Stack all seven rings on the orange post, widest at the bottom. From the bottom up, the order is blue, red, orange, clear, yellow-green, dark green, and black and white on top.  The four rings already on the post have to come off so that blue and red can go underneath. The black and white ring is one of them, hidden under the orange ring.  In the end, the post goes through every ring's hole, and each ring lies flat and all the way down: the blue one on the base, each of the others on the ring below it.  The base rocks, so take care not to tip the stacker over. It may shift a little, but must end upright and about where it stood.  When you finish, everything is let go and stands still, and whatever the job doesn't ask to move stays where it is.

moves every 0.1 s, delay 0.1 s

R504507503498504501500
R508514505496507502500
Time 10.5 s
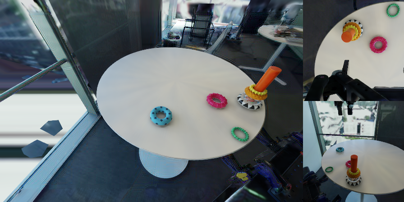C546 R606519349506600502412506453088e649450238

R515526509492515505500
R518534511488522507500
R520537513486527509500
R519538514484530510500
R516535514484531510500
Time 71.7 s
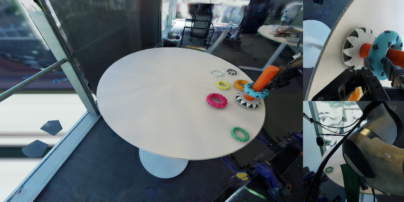C546 R630597360432572485429430490028e646461293

R502524507504501500490
R502517508504501500490
R503513508504501500490
R503511509504501500490
R503510509504501499490
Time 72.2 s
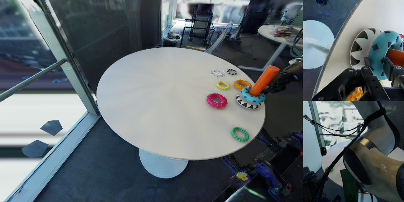C546 R630601359431571486430430490028e646463297

R502510509503501499490
R502510508503501499490
R502509506
R502507504
R501504503
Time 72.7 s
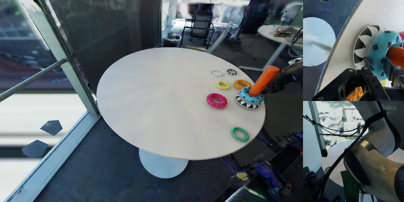C546 R630603361432572488429431489028e646464297

R500501502
hold
hold
hold
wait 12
R507493500500500500514
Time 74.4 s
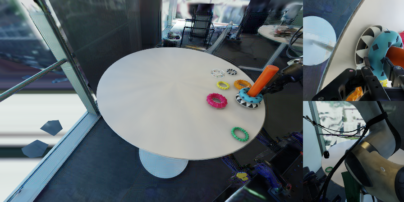C546 R630604362432572488429431488028e646464298

R513489500500500500508
R518483497500500500508
R521479492
R518477473498500501500
R512476455497501502500
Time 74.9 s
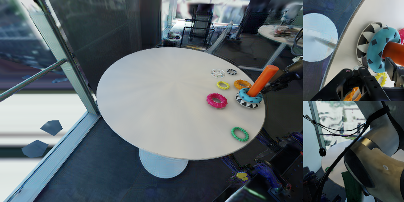C546 R635600363433573491428432487035e646462294

R497485442497503502500
R483493436498505502500
R463507442499511501500
R447519452500517500500
R435523468500523500500
